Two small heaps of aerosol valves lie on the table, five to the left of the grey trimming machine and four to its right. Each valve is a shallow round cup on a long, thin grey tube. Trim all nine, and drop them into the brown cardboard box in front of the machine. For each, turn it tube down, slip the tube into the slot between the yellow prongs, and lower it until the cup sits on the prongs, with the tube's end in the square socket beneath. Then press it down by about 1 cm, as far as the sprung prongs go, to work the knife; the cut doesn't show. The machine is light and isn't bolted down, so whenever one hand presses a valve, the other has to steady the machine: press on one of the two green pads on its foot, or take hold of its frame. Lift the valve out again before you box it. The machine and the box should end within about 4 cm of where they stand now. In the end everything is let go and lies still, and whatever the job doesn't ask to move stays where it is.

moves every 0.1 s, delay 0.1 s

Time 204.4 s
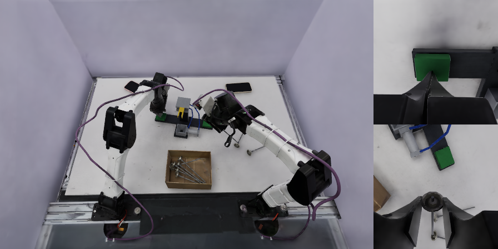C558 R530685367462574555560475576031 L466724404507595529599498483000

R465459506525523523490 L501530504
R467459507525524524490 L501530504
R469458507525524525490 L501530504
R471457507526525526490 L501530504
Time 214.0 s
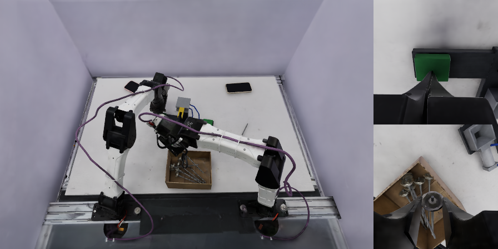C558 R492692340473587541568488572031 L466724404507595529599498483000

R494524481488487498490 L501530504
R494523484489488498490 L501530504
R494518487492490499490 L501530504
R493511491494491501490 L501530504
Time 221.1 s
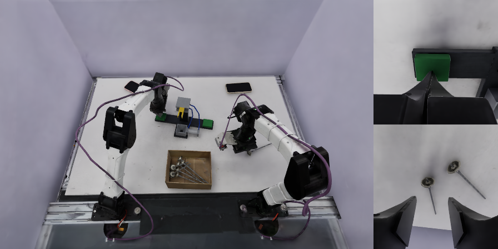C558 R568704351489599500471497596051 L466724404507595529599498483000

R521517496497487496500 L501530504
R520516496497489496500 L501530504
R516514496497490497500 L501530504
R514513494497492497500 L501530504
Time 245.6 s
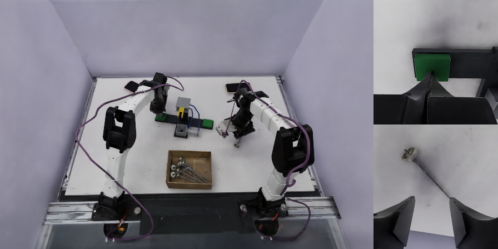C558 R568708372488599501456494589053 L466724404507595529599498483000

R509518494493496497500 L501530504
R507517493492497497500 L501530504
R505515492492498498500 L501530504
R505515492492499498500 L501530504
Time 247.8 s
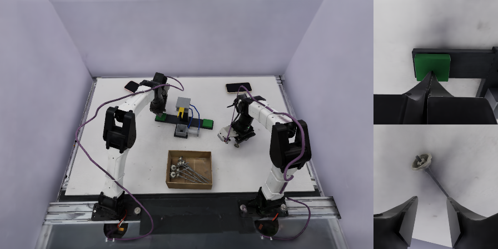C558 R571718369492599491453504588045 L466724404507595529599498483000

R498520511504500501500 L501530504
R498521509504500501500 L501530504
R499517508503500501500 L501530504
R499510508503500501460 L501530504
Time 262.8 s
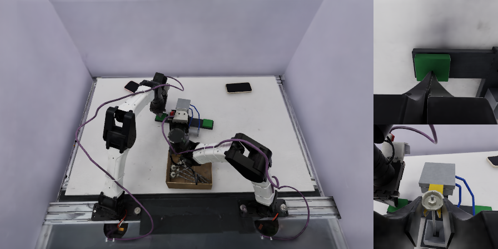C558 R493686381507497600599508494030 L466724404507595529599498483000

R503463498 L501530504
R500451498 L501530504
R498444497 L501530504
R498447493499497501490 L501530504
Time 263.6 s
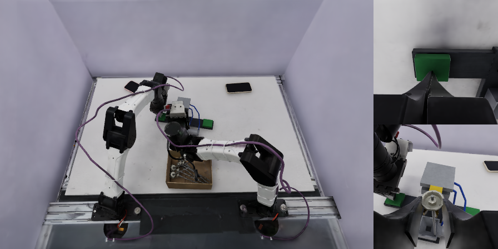C558 R493680379500507600600494501030 L466724404507595529599498483000

R492449471490480496490 L495493502
R490452469490478497490 L489483500498500500520
R487458466489477496490 L483475498498500501520
R488463464488476495490 L475474493497500501540
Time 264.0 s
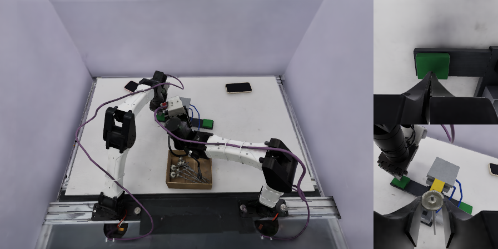C558 R492674371484521596597484520030 L466721405507595530599498484010

R488464463488477496490 L470469491497501501527
R489465462488477496490 L478472493499502500519
R490466460489477497490 L488478495
R490469459489476497490 L496487497
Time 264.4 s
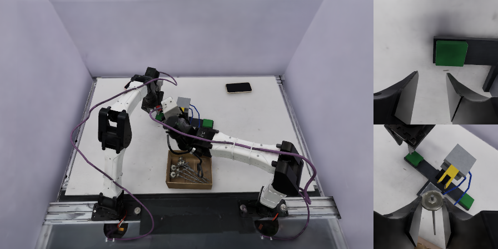C558 R490673361468542585586476545030 L457714404505596529599499486044

R491473459489476497490 L500495497499503499500
R492477461490476497490 L501497497498503500500
R492480462490476497490 L501497497
R492485464490476497490 L500497498
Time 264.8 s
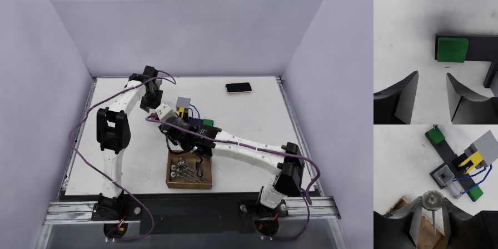C558 R490677351459558571574475563030 L458713403506596528599499484044

R491486467490475498490
R490491470490475498490
R489497473490475498490
R488503476490475497490 L500502501
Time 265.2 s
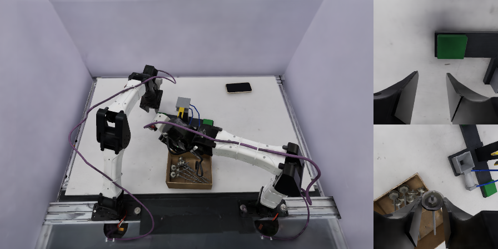C558 R491682341454573551556479580030 L458712403506596528598498483044

R488509480490475497490 L500502501
R489515485489475496490 L500503501
R490517488489475497490 L500503501
R491517490490476497490 L500503501
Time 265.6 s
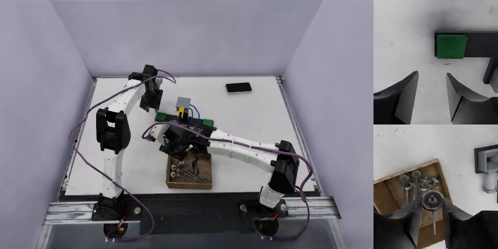C558 R492693335456586527534488593030 L458712403507596528598498483044

R490515492492478499490 L500503501
R490509493494481500490 L500504500
R489504496495483502490 L500505500
R490500499497486503490 L500505500
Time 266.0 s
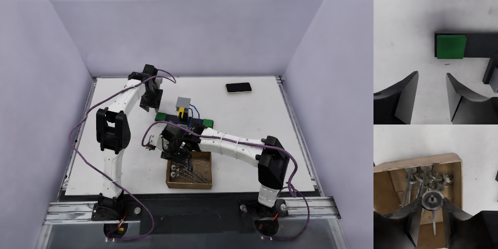C558 R493702332461591511519497598030 L458711403507596528598498483044

R489497501498488505490 L500504500
R489493503499490505490 L500504500
R489491503500492506490 L500504500
R489491503500493505490 L500502500
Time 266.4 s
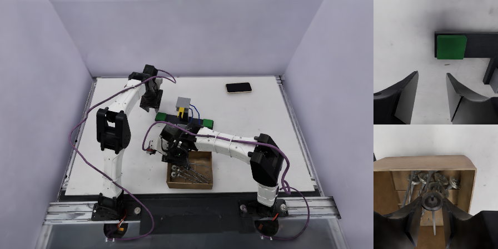C558 R494707331463593502510502600030 L458712403507596528598498483044

R489491503501493505490
R489491504501493505490
R489490505501494506490
R489486505501496506490
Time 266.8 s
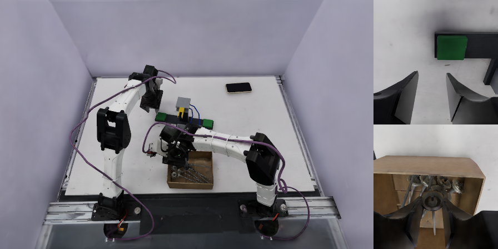C558 R494710331466594497505505600030 L458713403506596527598498483044

R488483505502497507490
R488482505503497507516
R487482505503498507516
R487482506503498507515
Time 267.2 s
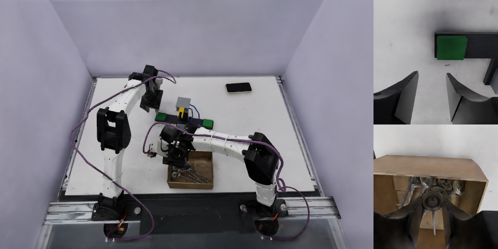C558 R495711331466594496504506600043 L458713403506596527598498483044

R488482505503498507500
R490485504502498506500
R494490502501499504500
R496493502501500503500
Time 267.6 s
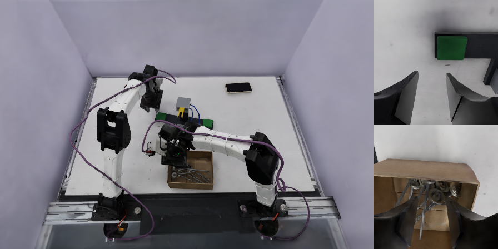C558 R492708332463593496502505600045 L458712403506596527598498483044

R498494502
R499495501
R499495501
R498496501
R498496501
R499497501
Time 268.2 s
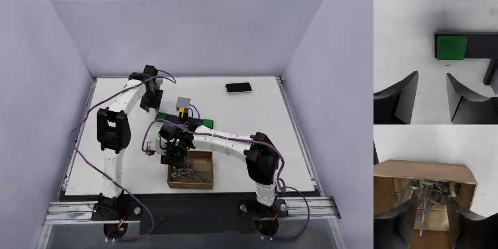C558 R492708332462592496501505600045 L458712403506596527598498483044

R499498501
hold
hold
hold
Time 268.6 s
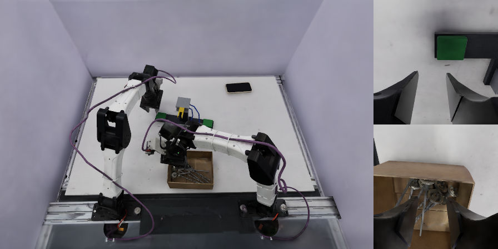C558 R491706332460592497501504600045 L458712403506596527598498483044

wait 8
R501488499
R501474500
R504451500500504500500
R508435499500509500500
R522431497499516498500
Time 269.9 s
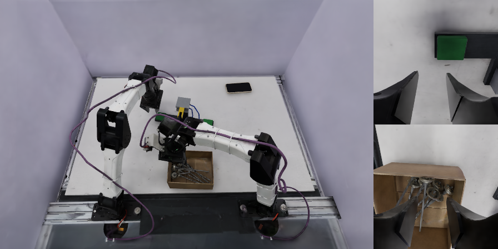C558 R489698333458591499502502600045 L458712403506596527598498483044

R535432495499522496500
R535455495499519495500
R528477495498513494500
R519497496498508493500
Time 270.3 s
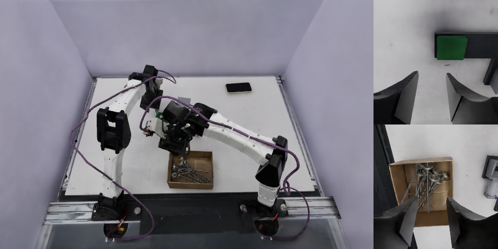C558 R494677333454588507518502598045 L458712403506596527598498483044

R512506498498505493500
R508506500499503494500
R505505501499502495500
R504504501500502496500
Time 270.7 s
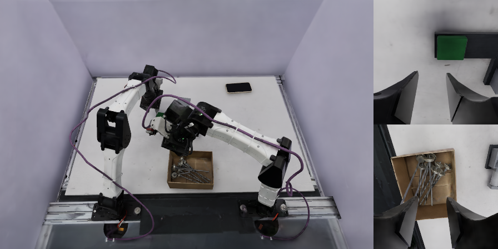C558 R496677332457590506521503598045 L458712403506596527598498483044

R501504501500501497500
R500506501
R499505501
R498503500
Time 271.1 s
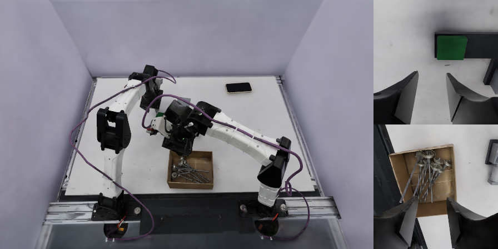C558 R497677332460591507522502597045 L458712403506596527598498483044

hold
R499498499
R499498499
hold
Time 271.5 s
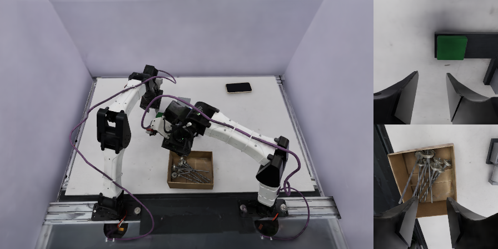C558 R497678332461592507522503597045 L458712403506596527598498483044

hold
hold
hold
hold
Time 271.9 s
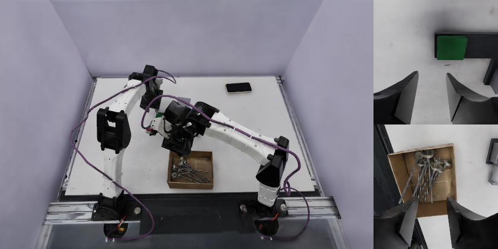C558 R497678332461592507522503597045 L458712403506596527598498483044

hold
hold
hold
hold
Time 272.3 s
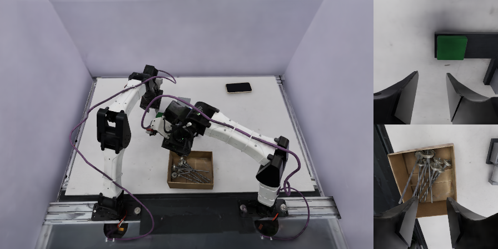C558 R497678332461592507522503597045 L458712403506596527598498483044

hold
hold
hold
hold
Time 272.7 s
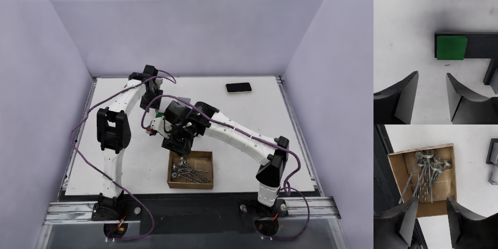C558 R497678332461592507522503597045 L458712403506596527598498483044

done
